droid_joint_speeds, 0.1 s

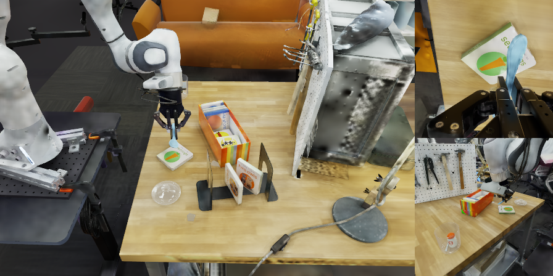R joints 52 20 -35 -141 -28 150 125, 455 63 86, 6 -42 -91, 99 13 1, 11. Camera 595 -657 724, -2 74 -67, 100 3 0

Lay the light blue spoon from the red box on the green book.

[-0.02, 0.08, 0.04, 0.03, 0.04, 0.03, 0.01, 1.00]
